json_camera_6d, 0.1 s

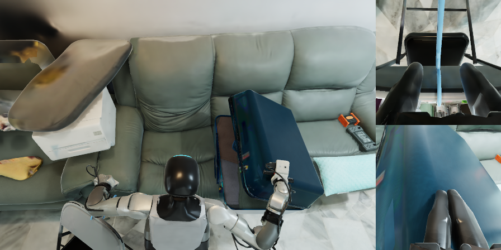R 394 183 955, 23 -46 85, 97 9 -22, 0. L -428 393 1093, -17 77 62, 85 43 -30, 42. Camera 1846, -1 -54 -84
{"right": {"position": [0.394, 0.183, 0.955], "rotation": [-0.028, -0.881, -0.472, 0.973, 0.085, -0.216], "gripper": 0.000}, "left": {"position": [-0.428, 0.393, 1.093], "rotation": [0.492, -0.482, 0.726, 0.855, 0.427, -0.295], "gripper": 0.042}}

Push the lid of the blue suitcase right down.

{"right": {"position": [0.365, 0.208, 0.982], "rotation": [-0.168, -0.897, -0.409, 0.976, -0.091, -0.200], "gripper": 0.000}, "left": {"position": [-0.428, 0.393, 1.093], "rotation": [0.491, -0.482, 0.726, 0.855, 0.427, -0.295], "gripper": 0.043}}
